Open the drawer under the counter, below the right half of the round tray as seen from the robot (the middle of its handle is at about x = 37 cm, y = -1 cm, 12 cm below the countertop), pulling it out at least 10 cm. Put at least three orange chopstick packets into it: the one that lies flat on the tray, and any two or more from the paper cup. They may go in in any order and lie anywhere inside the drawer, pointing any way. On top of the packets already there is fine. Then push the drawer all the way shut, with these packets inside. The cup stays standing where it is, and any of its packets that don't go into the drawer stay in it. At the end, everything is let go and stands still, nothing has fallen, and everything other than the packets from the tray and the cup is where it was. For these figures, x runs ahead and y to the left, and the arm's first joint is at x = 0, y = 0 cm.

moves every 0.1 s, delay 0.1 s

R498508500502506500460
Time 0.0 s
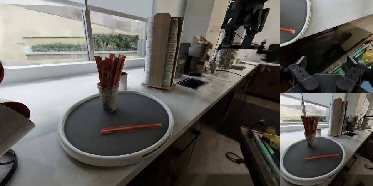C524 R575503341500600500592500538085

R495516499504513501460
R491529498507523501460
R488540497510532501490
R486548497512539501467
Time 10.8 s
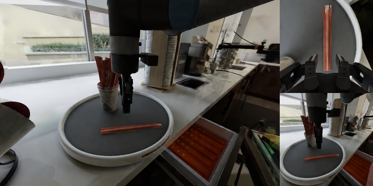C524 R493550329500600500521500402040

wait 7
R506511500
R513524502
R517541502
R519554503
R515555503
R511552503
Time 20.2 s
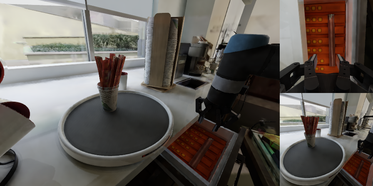C524 R568566336501599512561509421042

R442402506501514514500
R437405506501515514500
R430410507501515514500
R425415506502515514500
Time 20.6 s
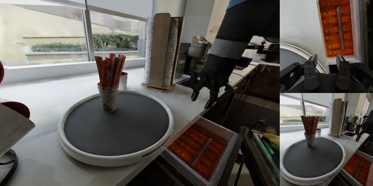C524 R554542338491599513550516415042

R418422506502515513500
R412429505502515513500
R406437504502515512500
R401445504502515511500
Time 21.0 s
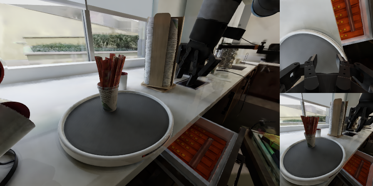C524 R535524340482597517536522410042

R397453503502514510500
R394459503503514509500
R392463502503514508500
R391466502503514508500
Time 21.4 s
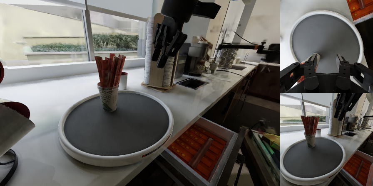C524 R510512341476595521523527406042

R395469501503513508500
R399471501502512507500
R416477500502510506500
R431482500502508505500
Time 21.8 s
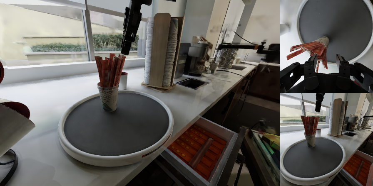C524 R486504341473593526511530405042

R453489500501506503500
R471494500501503502500
R484497500
R491500499
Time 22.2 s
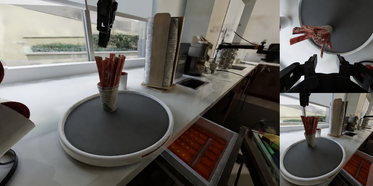C524 R475501341472592528506531405042

R495501499
R497501499
R498501499
hold
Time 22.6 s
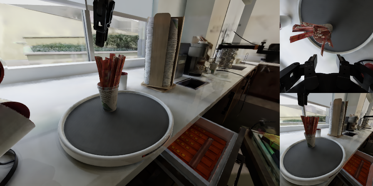C524 R474501341471592528506531405042

hold
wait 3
R501504502499498507500
R502508504499496513500
R504514506498493524500
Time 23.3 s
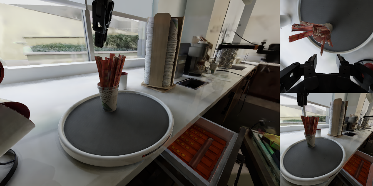C524 R474502341469591528506531405042

R506518508498490532500
R506524511498489536500
R507530512499488537500
R505532512499491528500
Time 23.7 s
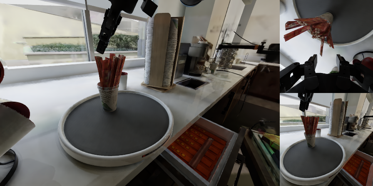C524 R474507343448582523505530405042

R503533512500494519500
R503524509500497510500
R502516506500498505500
R501510504
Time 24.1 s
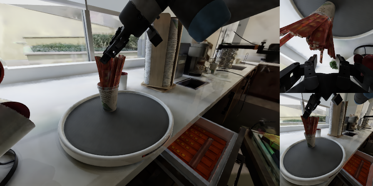C524 R474514346432571519505531405042

R501506502
R501504502
R501503501
R501502501
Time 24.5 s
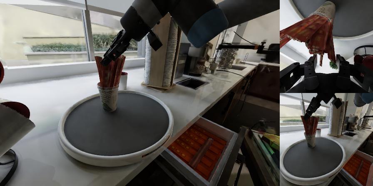C524 R475515346431570519506531405042

hold
hold
hold
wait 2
R500499500500500500460
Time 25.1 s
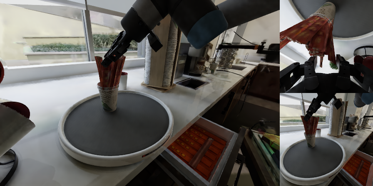C524 R475516346431570519506531405042

R500499500500500500460
R500500500500500500460
hold
R500500500500500500470
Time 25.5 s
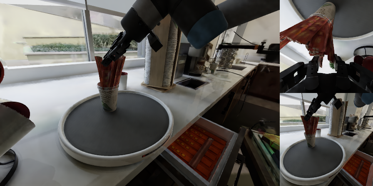C524 R475516346431570519506531405015

R500500500500500500485
R501495499500500500493
R501490497500500500493
R504475492500500500493
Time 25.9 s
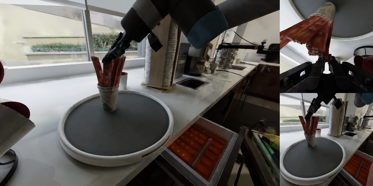C524 R475516346431570519506531405008

R506461488
R508445483
R510433479
R509436480
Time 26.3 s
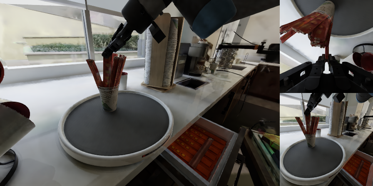C524 R476507344432571519506530405008

R508442482
R506458486
R504472491
R502483494
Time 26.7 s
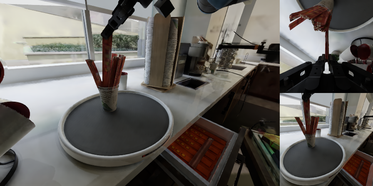C524 R478495340432571519506531405008

R501489496
R501493498
R500494498
R500495499
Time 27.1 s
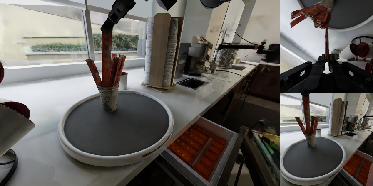C524 R478493339432571519506531405008

R500497499
hold
hold
hold
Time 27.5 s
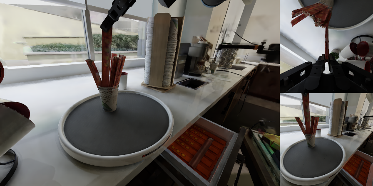C524 R478492339431570519506531405008

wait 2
R502486496
R505470491
R509452476501500497493
R512438462502499494493
R514449440504498484493
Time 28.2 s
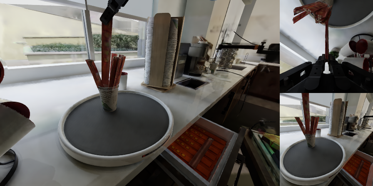C524 R480485336432571519506531405008

R515464422507496475493
R525492419509495466493
R534515421511493459493
R549540445511493458493
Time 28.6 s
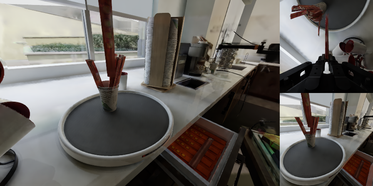C524 R483477320445581521514533407008

R560557469511493458493
R568568492510493461493
R572574509509494463493
R575577519509494464493
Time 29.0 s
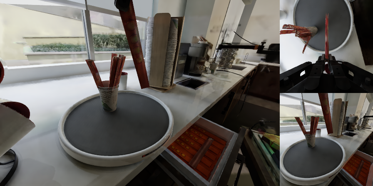C524 R498490311477593527533534412007

R576578524508494465493
R577578527508494466493
R578578528508494466493
R578578529508494467493
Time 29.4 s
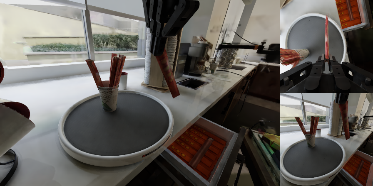C524 R516509317502594534546529416007

R578578529508495467493
R578578529508495467493
R578578529508495467493
R576580526508495468493
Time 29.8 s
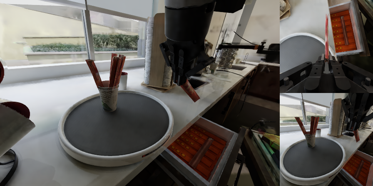C524 R531525323523589540555522419007

R573582523507495469493
R568587517506496473493
R562591512505496476493
R554596504504497481493
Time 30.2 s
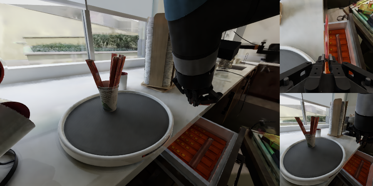C524 R550547329544577547563511423007

R547600498503498485493
R537602493502499490493
R529603490501499494493
R519599492501499496493
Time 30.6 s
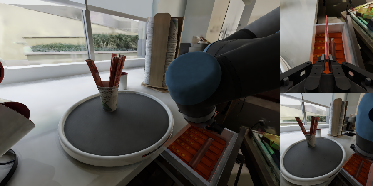C524 R559568328551571549565506424007

R512595495
R507580497
R505566499
R504546499
